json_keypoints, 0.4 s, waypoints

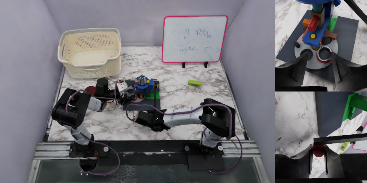R 194 -77 40, 64 -1 -77, 77 -4 64, 24. L 307 87 68, 34 -90 -27, -94 -34 -5, 56. Camera -168 55 940, 49 -1 -87, -1 -100 1
{"right": {"points": [116.9, -75.7, 132.4, 176.6, -75.9, 26.1, 210.4, -77.8, 54.1]}, "left": {"points": [266.7, 194.9, 100.4, 271.5, 74.0, 66.0, 342.6, 99.5, 69.4]}}

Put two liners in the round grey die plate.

{"right": {"points": [116.9, -75.7, 132.5, 185.8, -76.4, 33.7, 201.1, -77.2, 46.5]}, "left": {"points": [255.8, 231.2, 105.2, 258.0, 110.3, 70.2, 329.9, 134.8, 72.9]}}
